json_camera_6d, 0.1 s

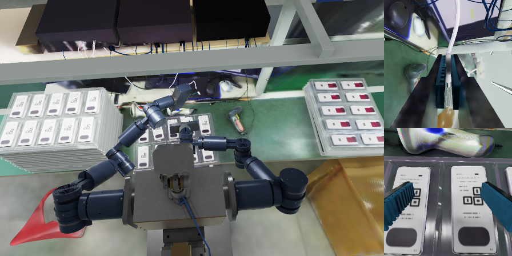R -56 -31 1449, -9 -21 97, 99 -13 6, 73. L 25 -198 1278, 74 -35 57, 35 -52 -78, 6. Camera 1278, -2 -49 -87
{"right": {"position": [-0.056, -0.031, 1.449], "rotation": [-0.112, -0.969, -0.222, 0.990, -0.129, 0.065], "gripper": 0.073}, "left": {"position": [0.025, -0.198, 1.278], "rotation": [-0.570, -0.778, 0.265, 0.351, -0.523, -0.777], "gripper": 0.006}}

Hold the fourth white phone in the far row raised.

{"right": {"position": [-0.028, -0.031, 1.452], "rotation": [-0.125, -0.967, -0.220, 0.989, -0.139, 0.048], "gripper": 0.071}, "left": {"position": [0.024, -0.197, 1.280], "rotation": [-0.572, -0.777, 0.262, 0.354, -0.523, -0.775], "gripper": 0.000}}
